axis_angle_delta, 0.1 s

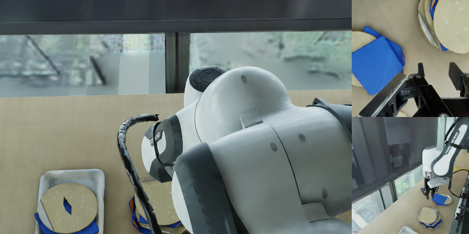R 546 122 100, -2 -2 -100, 50 87 -2, 40. Camera -10 190 1211, 53 0 -85, -1 -100 0

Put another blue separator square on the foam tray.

position: -0.2 -4.1 0.6; rotation: 0.11 -0.14 -0.98 8.4; gripper: 4.0
